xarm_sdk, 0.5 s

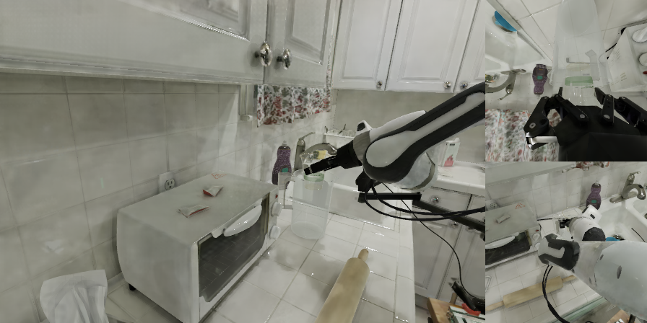R 515 -294 220, 73 -41 -55, 49 87 1, 79. Camera 484 503 471, 31 -90 -29, -94 -34 4
arm.set_servo_cartesian([514.7, -294.3, 220.4, 179.0, 56.9, 149.6])
arm.set_gripper_position(759)

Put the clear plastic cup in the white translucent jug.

arm.set_servo_cartesian([512.9, -292.4, 215.1, 180.3, 58.2, 150.7])
arm.set_gripper_position(850)
